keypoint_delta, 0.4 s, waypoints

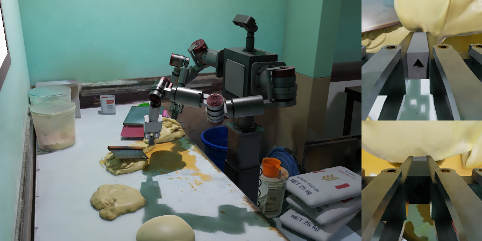R -43 725 1980, -23 91 -36, -85 0 53, 0. L -149 730 1683, -12 83 54, 98 1 21, 0. Camera 907, 0 34 94, 100 0 0

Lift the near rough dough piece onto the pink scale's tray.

R441507575503486470493486470 L487501551485498500487498496
